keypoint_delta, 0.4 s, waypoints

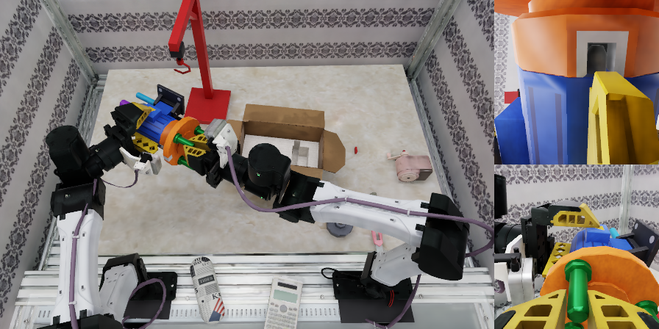R -126 597 380, -87 -1 50, 50 7 86, 12. L -229 627 455, 64 14 76, -7 99 -12, 86. Camera 956, -2 87 49, 100 2 0

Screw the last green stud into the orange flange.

R502499499510484515488513478 L501500500505460503499540493
